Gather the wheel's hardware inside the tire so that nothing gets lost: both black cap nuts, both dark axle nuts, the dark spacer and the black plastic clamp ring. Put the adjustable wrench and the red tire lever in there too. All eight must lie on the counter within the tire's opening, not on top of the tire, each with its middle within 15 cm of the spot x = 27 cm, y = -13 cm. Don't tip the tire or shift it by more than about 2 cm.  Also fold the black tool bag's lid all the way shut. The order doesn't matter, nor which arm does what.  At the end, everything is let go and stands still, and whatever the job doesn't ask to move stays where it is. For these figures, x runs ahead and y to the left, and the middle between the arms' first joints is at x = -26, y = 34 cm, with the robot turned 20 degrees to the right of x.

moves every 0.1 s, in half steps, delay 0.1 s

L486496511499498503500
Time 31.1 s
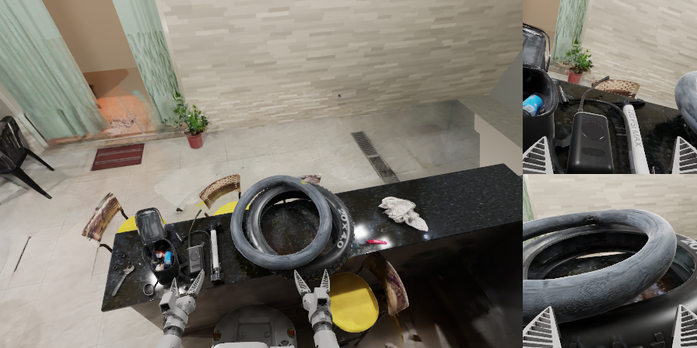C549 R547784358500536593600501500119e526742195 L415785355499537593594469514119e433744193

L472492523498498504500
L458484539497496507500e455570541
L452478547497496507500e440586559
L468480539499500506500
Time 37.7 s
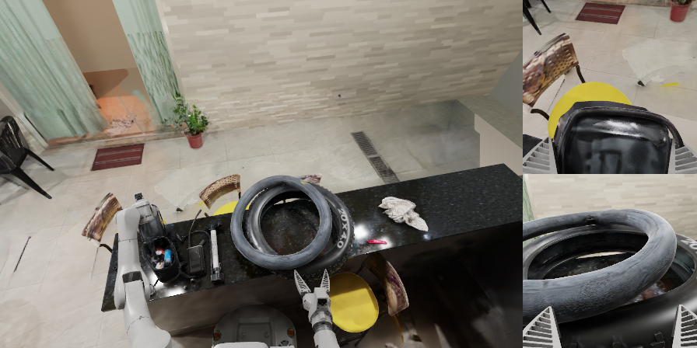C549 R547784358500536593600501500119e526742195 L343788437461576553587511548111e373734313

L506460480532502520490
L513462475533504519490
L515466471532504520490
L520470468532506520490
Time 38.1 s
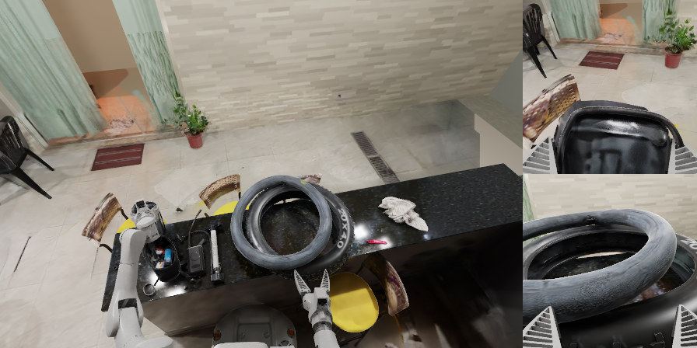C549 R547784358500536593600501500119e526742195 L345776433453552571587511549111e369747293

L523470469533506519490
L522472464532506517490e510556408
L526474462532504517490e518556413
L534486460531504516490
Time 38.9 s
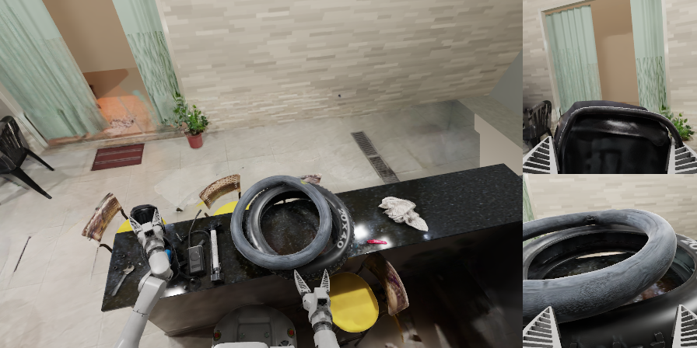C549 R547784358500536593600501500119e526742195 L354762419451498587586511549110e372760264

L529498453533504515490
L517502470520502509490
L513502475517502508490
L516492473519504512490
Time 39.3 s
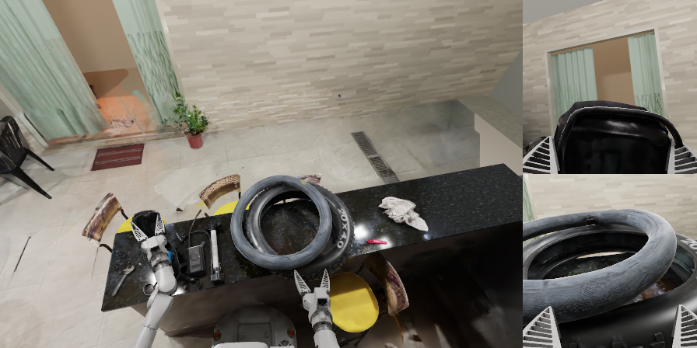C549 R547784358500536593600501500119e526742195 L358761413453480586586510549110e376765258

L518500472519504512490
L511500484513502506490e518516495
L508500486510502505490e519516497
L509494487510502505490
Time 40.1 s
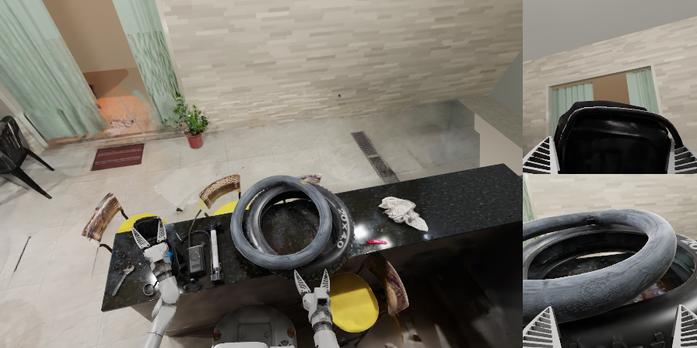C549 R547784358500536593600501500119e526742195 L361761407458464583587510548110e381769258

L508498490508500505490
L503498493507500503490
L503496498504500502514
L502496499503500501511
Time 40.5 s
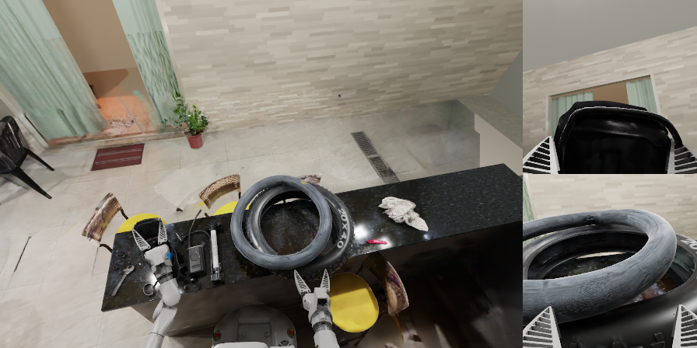C549 R547784358500536593600501500119e526742195 L362761406459460582587510549114e382770259

L503496501500500500509
hold
hold
hold
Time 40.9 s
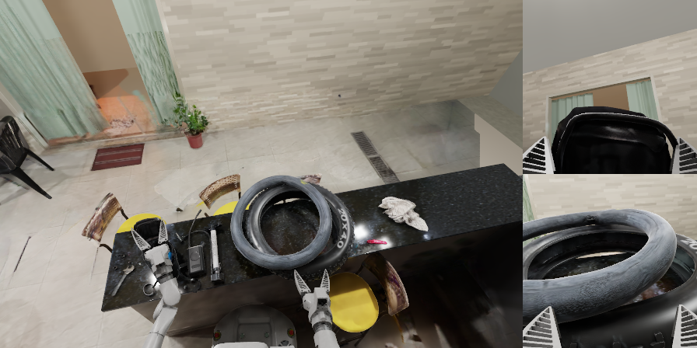C549 R547784358500536593600501500119e526742195 L363760406459460582587510549118e382770259

hold
hold
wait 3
L499498498491500494500
L499498498481498488500
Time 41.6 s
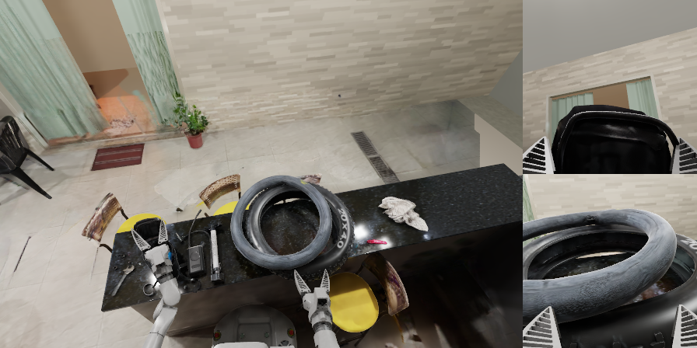C549 R547784358500536593600501500119e526742195 L362760406457464583587509549118e381768256

L502498499474498486500
L504502500469498484500
L504500500468496483500e495490470
L506498501467496481500e504500483
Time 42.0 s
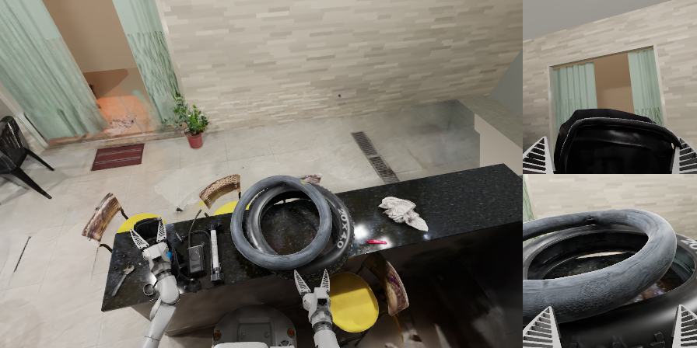C549 R547784358500536593600501500119e526742195 L362759406452484587586510549118e378766251

L504500502468496480500
L504496502469498482500
L502492506469498482500
L500490507469496482500e535536573
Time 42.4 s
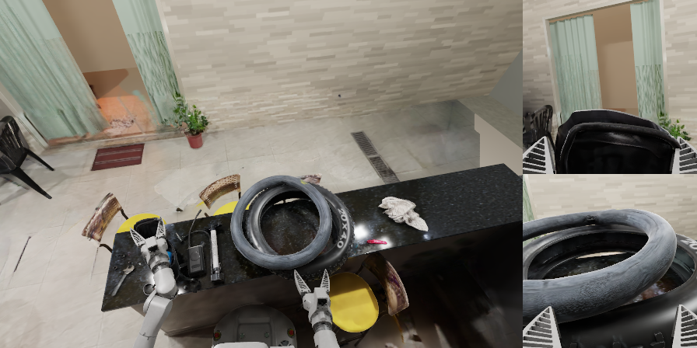C549 R547784358500536593600501500119e526742195 L361761406450512586586509550118e380767254

L501486509475498487500e549544580
L504486510483498487500
L504490507493498493491
L503490505501500497491
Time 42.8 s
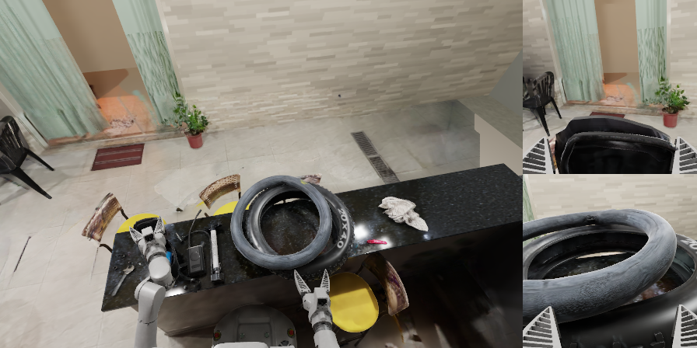C549 R547784358500536593600501500119e526742195 L361760407449527582586510550113e385772265

L501498502502500499483
L501498502502500499486
L501498502500500500489
L501498502500500500491
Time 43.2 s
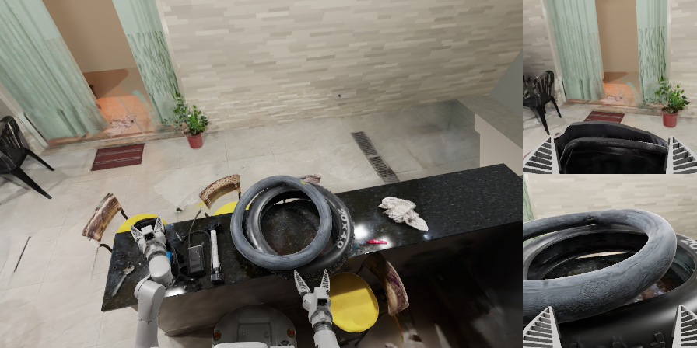C549 R547784358500536593600501500119e526742195 L361759407449527582586510550107e385772264

L501498502500500500491
L505496490509502504490
L512496478516502506490
L521502463525504513490e505494392
L526506455530504517490e509488380
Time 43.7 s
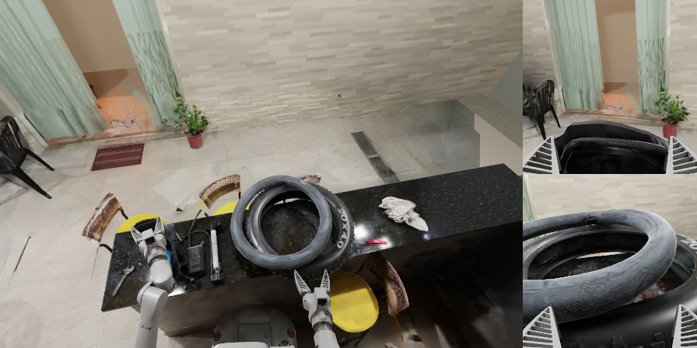C549 R547784358500536593600501500119e526742195 L363757404449515585586509550106e385771255

L529518448530506517490
L524524449530506517490
L523526450531504516490
L521526451531504516490
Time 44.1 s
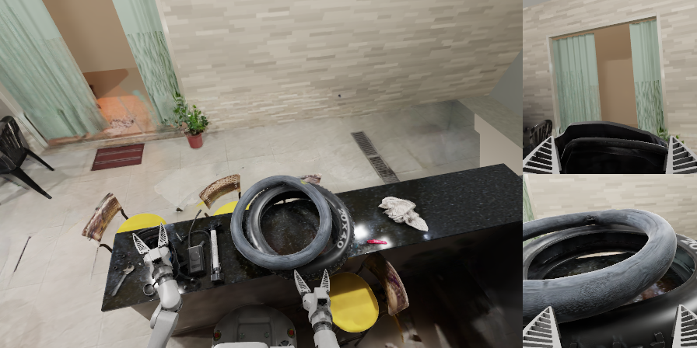C549 R547784358500536593600501500119e526742195 L368760394451489587586508550106e387769239

L520528454532504517490
L519528455532504517490
L515530457534504516490
L512526459534504516490
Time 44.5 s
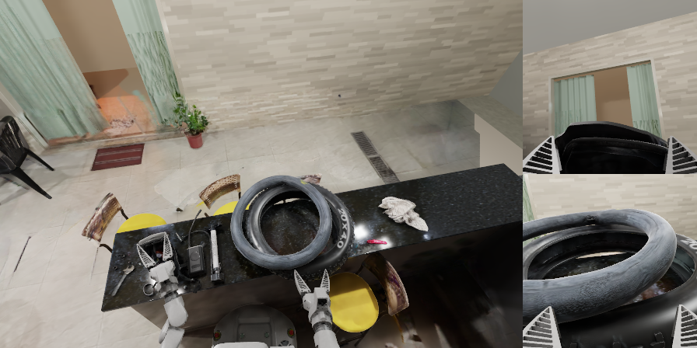C549 R547784358500536593600501500119e526742195 L373765385457464583587508548106e391771238

L510522470527504513490e534534550
L504518481523502509490e535530547
L502510492512500504515
L499500498504500500515
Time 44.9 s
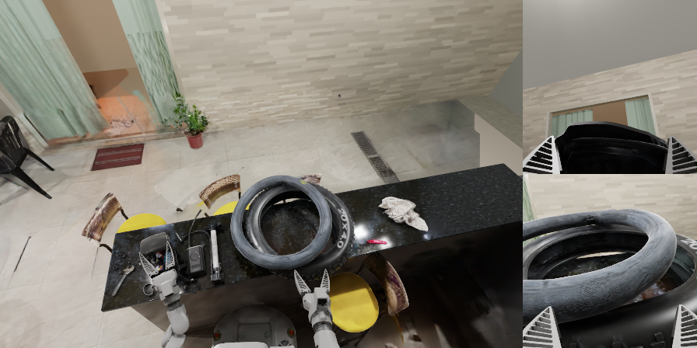C549 R547784358500536593600501500119e526742195 L375769380462449577587507548112e395776245

L498496501500500500512
hold
hold
L496502500
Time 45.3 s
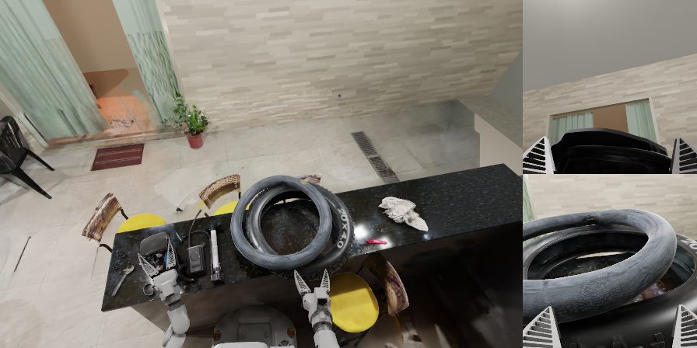C549 R547784358500536593600501500119e526742195 L375769380462449577588507548118e396776245

L496502500
L498512494496498498500
L502522489492498495500
L507532481486500490500
L509536477481500488500
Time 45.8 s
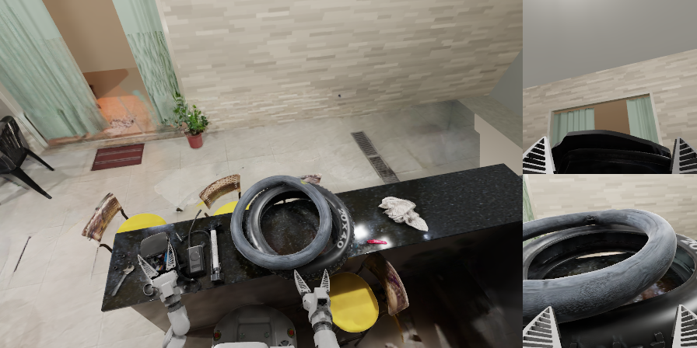C549 R547784358500536593600501500119e526742195 L375772379460454579587507548119e397775241

L511538476475500487500e518482427
L509540477474500486500e519478426
L507538477473498484500
L504532481474498486500
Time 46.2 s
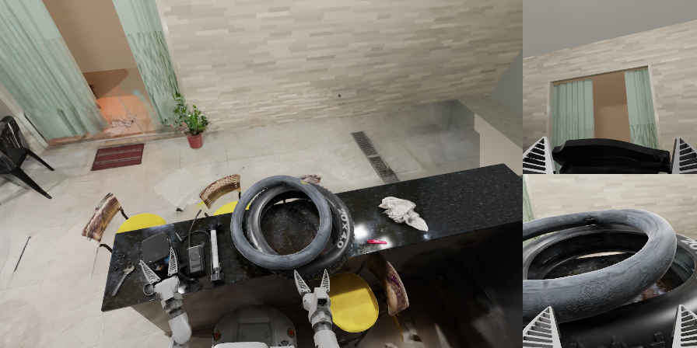C549 R547784358500536593600501500119e526742195 L376779375456474586588506547119e399770228

L505522485482500490500
L505516485483500492500
L504512488482498490500
L506510487482498490500
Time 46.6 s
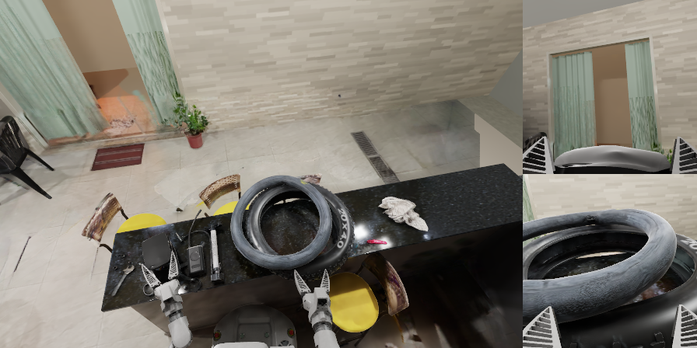C549 R547784358500536593600501500119e526742195 L377782372454488588588506547119e399766220

L504508491490500495500
L504504491491500496500
L504502491490500495500
L505500490488498493500
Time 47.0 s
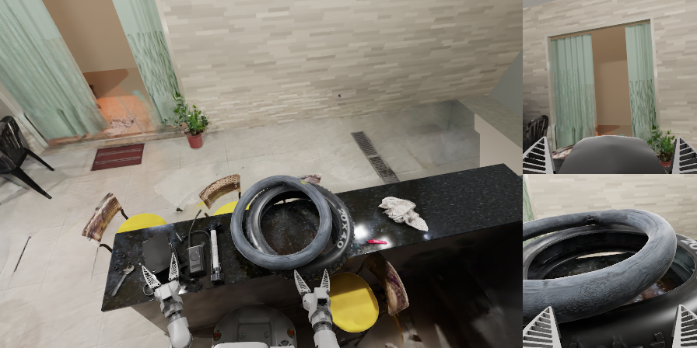C549 R547784358500536593600501500119e526742195 L378783371453495588588506547119e400764216

L505500490490498495500
L502500492493500497500
L498502494
hold
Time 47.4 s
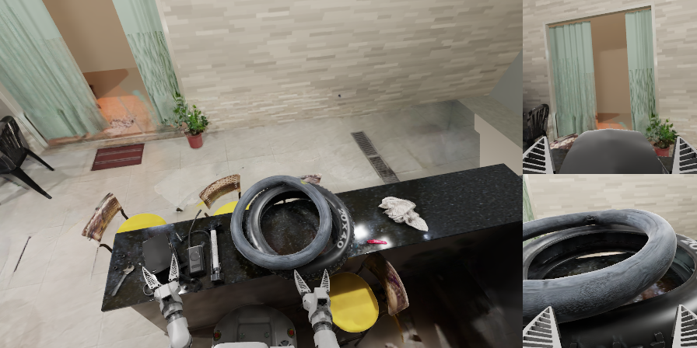C549 R547784358500536593600501500119e526742195 L378783369453500588588507547119e400762214

hold
hold
hold
L484496494496498498460
L468494487491498494460
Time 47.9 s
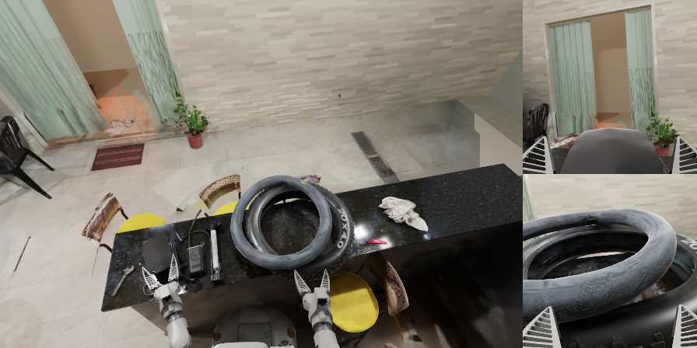C549 R547784358500536593600501500119e526742195 L376782369453502588588506547088e398759211

L453492478485500491465
L441492471482500490491
L462494477487500494500
L461500480486500492500
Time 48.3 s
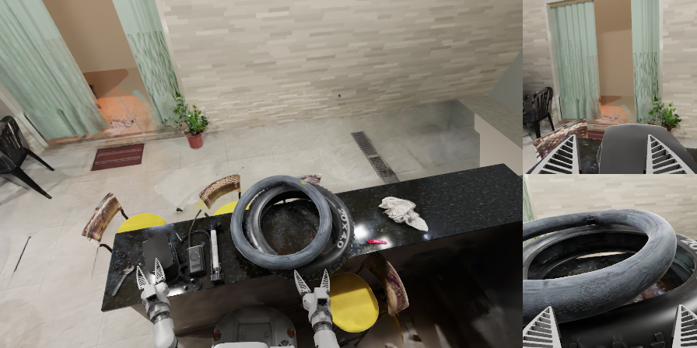C549 R547784358500536593600501500119e526742195 L367781365452512587588506547066e396753207

L444502479481500488500
L444500479481500488500
L446508482478502488500
L439514487471502485500
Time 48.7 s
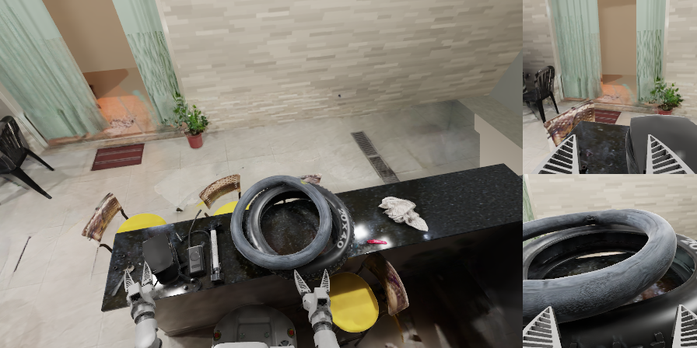C549 R547784358500536593600501500119e526742195 L352782360455531583588504547066e392747204

L460512492479500490500e484506515
L475510502479502490500e475518532
L471514502473504484500
L467514507467506485500
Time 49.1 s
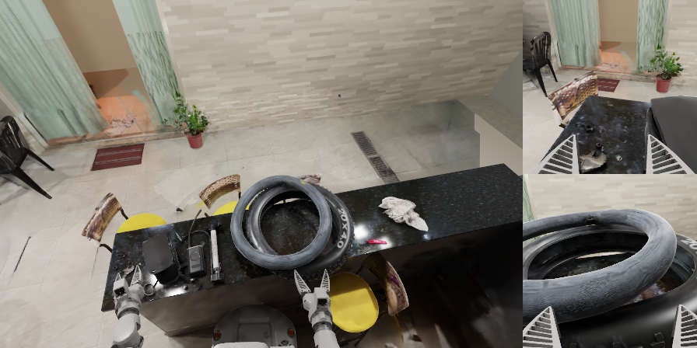C549 R547784358500536593600501500119e526742195 L346785359461551577590502544066e384746211

L469518510468506487500
L466520517470506486500
L461526520469506484500e399426583
L455530522468506487500e401392582
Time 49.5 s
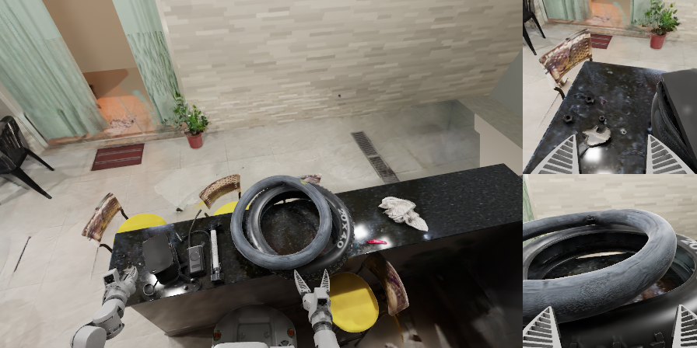C549 R547784358500536593600501500119e526742195 L342791361471569566592500540066e370742225

L455536519466506488500
L458544520469504489500
L462546519476504492500e456410580
L477528517487502494500e475428549
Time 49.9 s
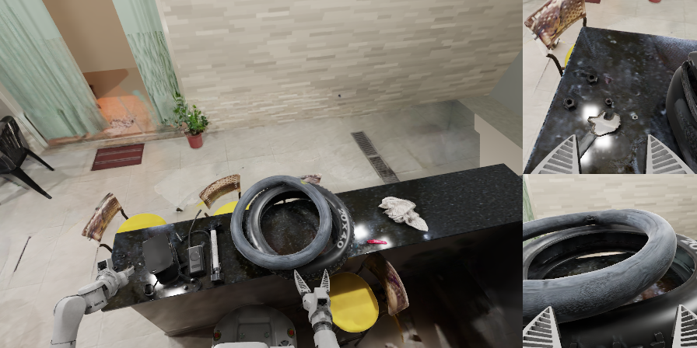C549 R547784358500536593600501500119e526742195 L335800365481584551593499536066e357724240

L480528510493500500500
L486532511
L486528511
L487518513
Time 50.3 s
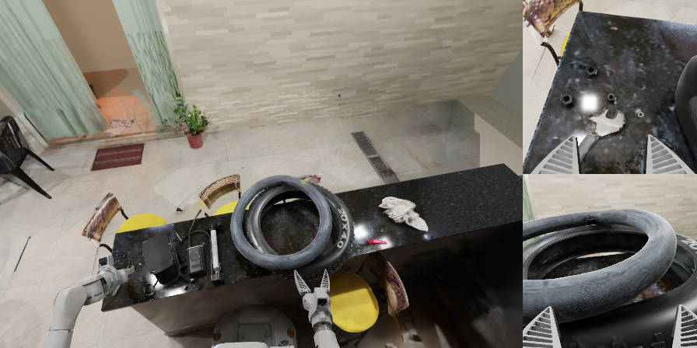C549 R547784358500536593600501500119e526742195 L334806366482585549593499536066e355718245

L488514510e497484507
L487512509e497484507
L486514504
L489514505
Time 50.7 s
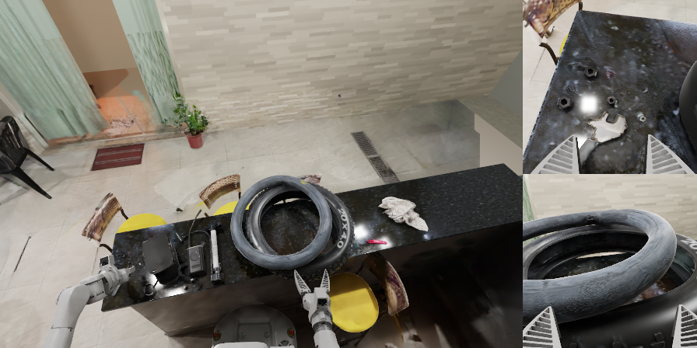C549 R547784358500536593600501500119e526742195 L333809368482585549593499536066e354717247

L490510506
L490508506
L490506506
L490502504
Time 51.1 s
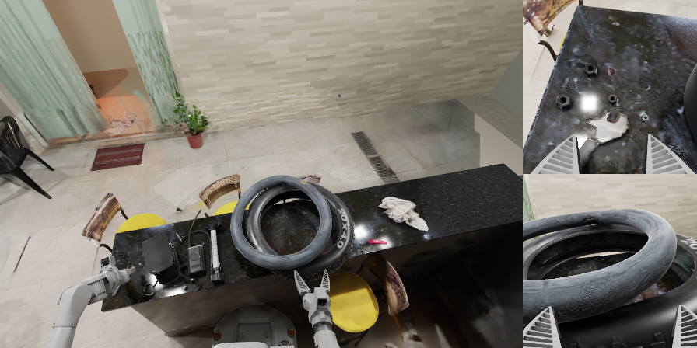C549 R547784358500536593600501500119e526742195 L332811368482585549593499536066e354717248

L492500503
L492498503
L492498503
L492500503
L492500503
L496500500
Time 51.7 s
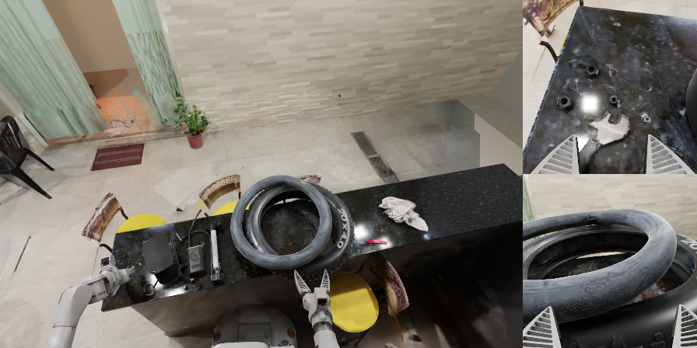C549 R547784358500536593600501500119e526742195 L332811368481585549593500536066e354717248

hold
hold
L492516514500504500507
L487530527500510500507
L484526531501512502500
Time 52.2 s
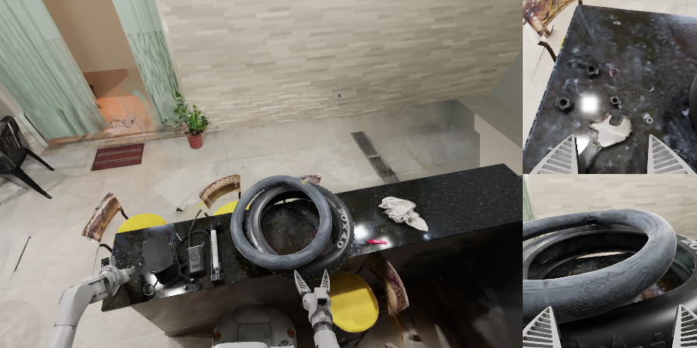C549 R547784358500536593600501500119e526742195 L330815371484585550595500532071e354716251

L484516527501512502500
L490512518500506500500
L492512514e500512514
L499510513e501520509
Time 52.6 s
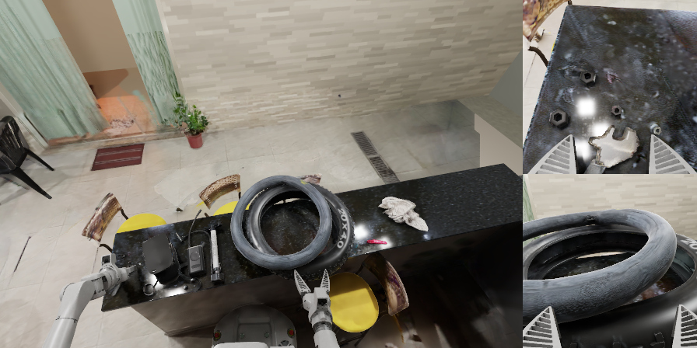C549 R547784358500536593600501500119e526742195 L328819375485585550596500528071e353716255

L500504512
L500504507
L499508503
L499504506
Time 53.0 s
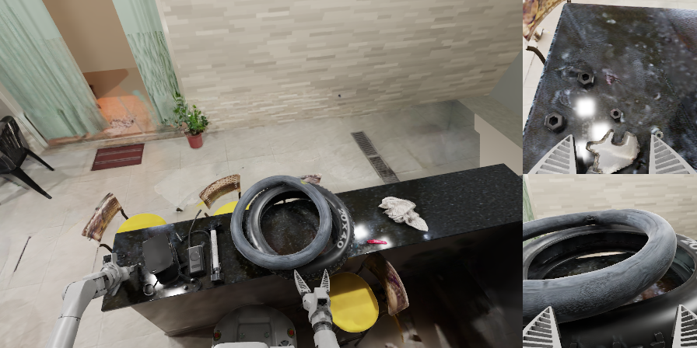C549 R547784358500536593600501500119e526742195 L328820376485585550596500528071e354718257

L499502503e501518497
L499500503500500500460e502518496
L506500501501502497460
L502500499500502500460
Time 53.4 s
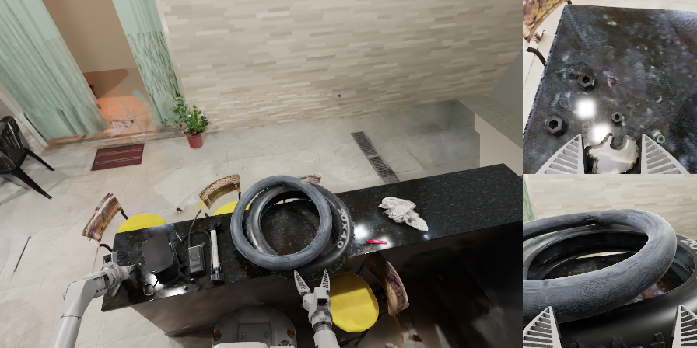C549 R547784358500536593600501500119e526742195 L328820377486585551596500528053e354719257

L500502496500500500460
L501502497500500500460
L502500499500500500460
L501494494
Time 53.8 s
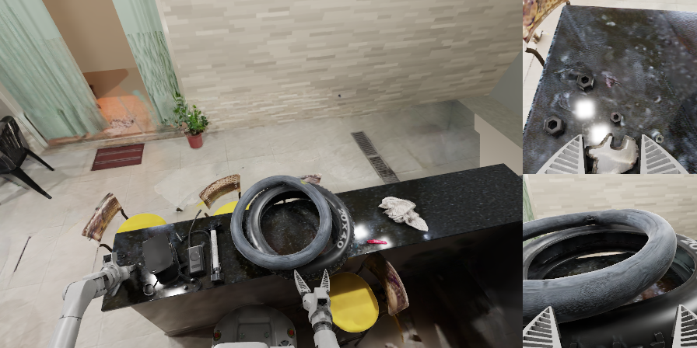C549 R547784358500536593600501500119e526742195 L328820376485585551596500528053e354719256

L502488489
L504472481
L509464473
L518442469504508500490
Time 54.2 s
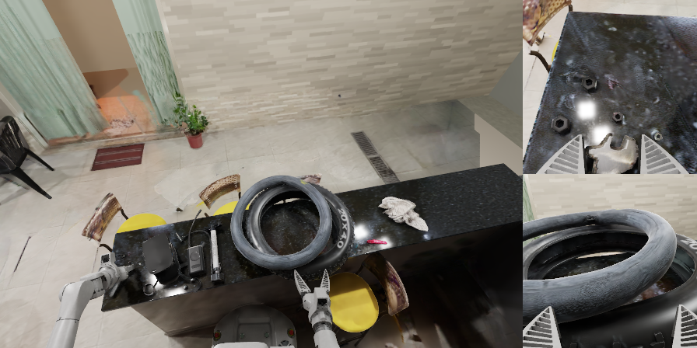C549 R547784358500536593600501500119e526742195 L328814374485584552596500528053e354720251

L522422467513514501490
L525412465514516503490
L532412465513516501490e512478429
L530418476510514501490e508466445
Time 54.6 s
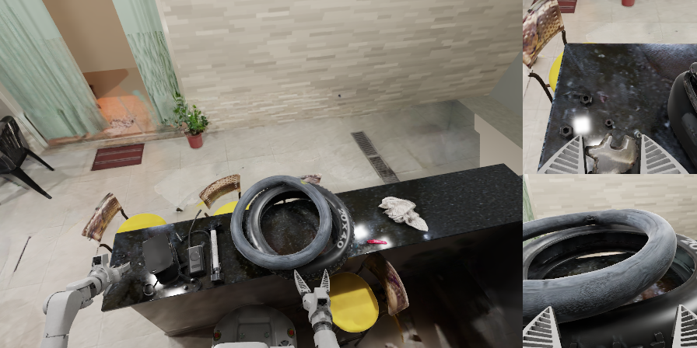C549 R547784358500536593600501500119e526742195 L333791369489577563599500517053e356719238

L527434483508512502490
L520464490504508500490
L507492493e502490492
hold
